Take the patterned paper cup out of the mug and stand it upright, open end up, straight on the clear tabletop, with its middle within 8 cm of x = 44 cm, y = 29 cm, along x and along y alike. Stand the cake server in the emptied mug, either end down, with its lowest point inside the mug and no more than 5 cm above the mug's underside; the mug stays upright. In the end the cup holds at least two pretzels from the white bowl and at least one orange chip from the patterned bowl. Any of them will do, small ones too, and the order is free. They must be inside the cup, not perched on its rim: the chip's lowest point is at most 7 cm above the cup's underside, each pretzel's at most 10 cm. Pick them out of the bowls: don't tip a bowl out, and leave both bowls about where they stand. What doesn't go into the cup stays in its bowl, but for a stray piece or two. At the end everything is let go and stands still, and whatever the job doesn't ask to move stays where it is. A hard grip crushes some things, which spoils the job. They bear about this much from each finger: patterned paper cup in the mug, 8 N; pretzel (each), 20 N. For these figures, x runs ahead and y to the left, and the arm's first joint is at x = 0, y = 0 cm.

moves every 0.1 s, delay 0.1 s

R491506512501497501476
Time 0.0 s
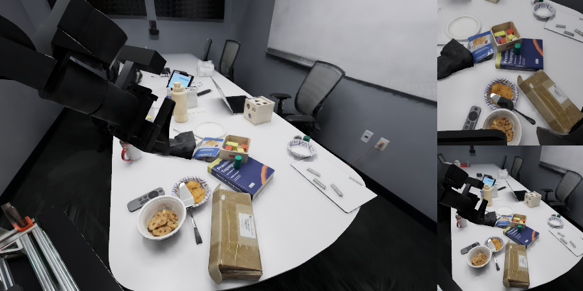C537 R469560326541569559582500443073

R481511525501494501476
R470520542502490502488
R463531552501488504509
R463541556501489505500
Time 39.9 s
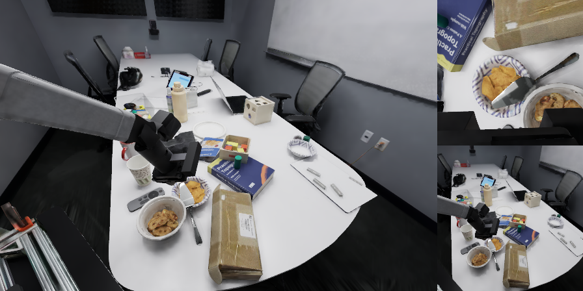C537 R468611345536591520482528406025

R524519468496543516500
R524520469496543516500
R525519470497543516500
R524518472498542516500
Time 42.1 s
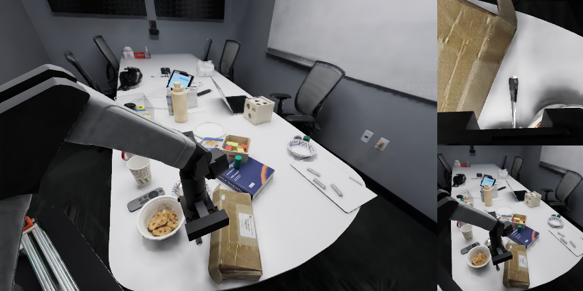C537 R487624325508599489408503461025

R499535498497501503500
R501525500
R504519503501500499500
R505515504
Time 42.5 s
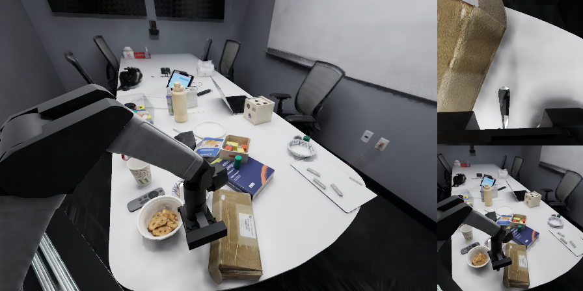C537 R485635323502599484408495462025

R504517503501500499500
R503514501
R503511501
R504509502
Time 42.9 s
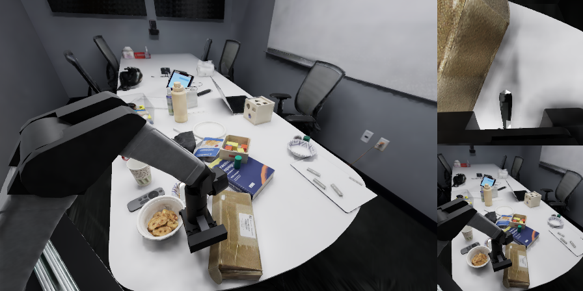C537 R485640323501599484408495462025

R503509502
R502511501
R501511500
R501510500500500500500
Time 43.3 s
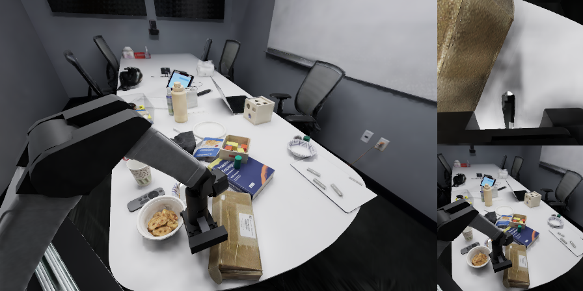C537 R486642324502599484408496462025

R500507499
R501505500
R502502501
R502501501
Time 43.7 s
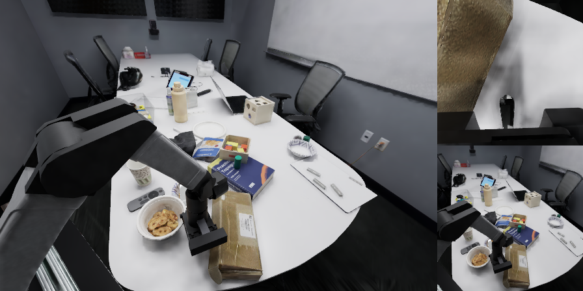C537 R485644323501599484408495462025

R503500501
R503500501
R502500501
R502500501
R501500501
hold
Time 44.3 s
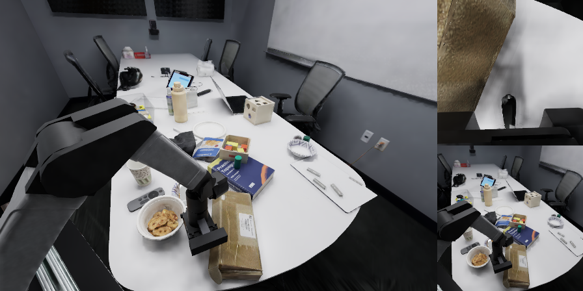C537 R486644324502599484408496462025

hold
hold
R499500499500500500475
R499500499500500500475
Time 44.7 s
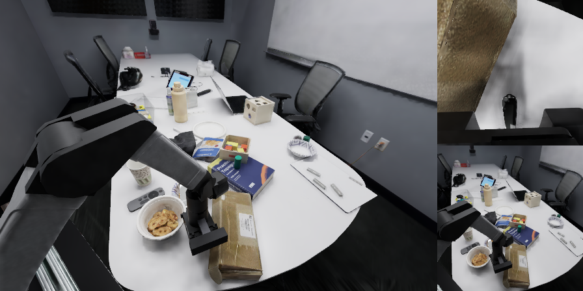C537 R486644324502599484408496462018

R499500499500500500489
R499500499500500500490
R499500499500500500490
R499500499500500500490
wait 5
R504488502
R509476505501500499490
R510459505
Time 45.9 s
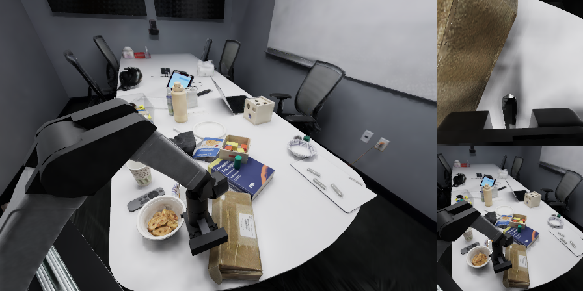C537 R486644324502599484408496462010

R512443507
R509430510502499498490
R505426510502498498490
R490434517502490494490
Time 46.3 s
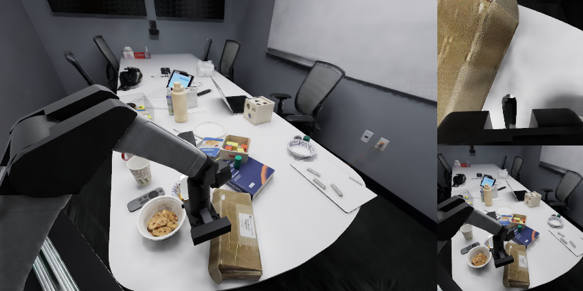C537 R488631326503599485408498462010

R476442524502484489490
R463455535502476484490
R459466542503472480490
R464472544505471476490
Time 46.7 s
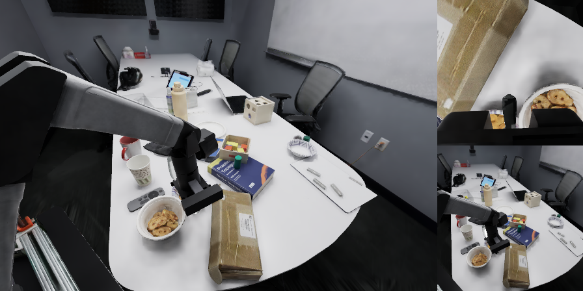C537 R480615335516598491416509447010

R472474546507471473490
R477470550509472471490
R479465555511471470490
R478463557512471469490
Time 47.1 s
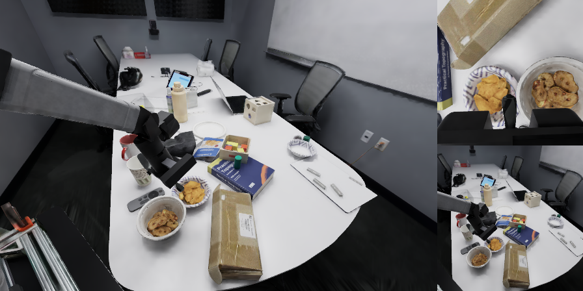C537 R465611348537593504442527424010

R476462557512471469490
R475460556512471470490
R475457557512471470490
R474454558512471470490
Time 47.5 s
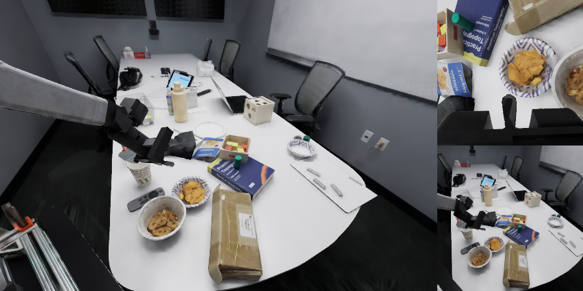C537 R453605364554579528479545413010

R473451558512471470490
R470450558512471470490
R469449560513471470490
R468450561513471470490
